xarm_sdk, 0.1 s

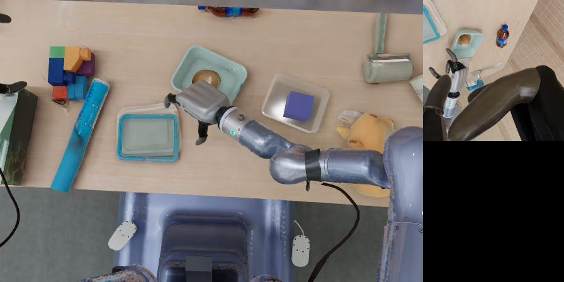R 340 63 94, -54 56 -63, 74 67 -3, 104, tips -37 72 132, -43 163 130, -41 76 82, -54 86 64, -63 85 45. L 406 355 329, 42 -68 -60, 87 13 47, 100, tips 13 66 138, 25 155 145, 30 82 92, 50 88 87, 55 83 59. Camera 164 -10 980, 16 1 -99, 5 -100 0
right.set_servo_cartesian([340.1, 62.6, 94.0, -177.0, -50.8, 129.9])
right.set_gripper_position(850)
right.move_thumb(-37.3, 71.7, 131.7)
right.move_index(-43.4, 162.9, 130.3)
right.move_middle(-41.5, 75.7, 82.1)
right.move_ring(-54.0, 85.7, 64.1)
right.move_little(-63.5, 85.0, 45.0)
left.set_servo_cartesian([405.9, 355.4, 328.7, 141.9, 40.3, 71.4])
left.set_gripper_position(850)
left.move_thumb(13.4, 66.1, 138.1)
left.move_index(24.8, 154.7, 144.7)
left.move_middle(30.4, 81.8, 91.6)
left.move_ring(49.6, 87.6, 87.4)
left.move_little(54.7, 83.2, 59.4)

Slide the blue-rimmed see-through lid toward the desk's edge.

right.set_servo_cartesian([335.4, 84.1, 83.4, -174.9, -51.8, 130.5])
left.set_gripper_position(845)
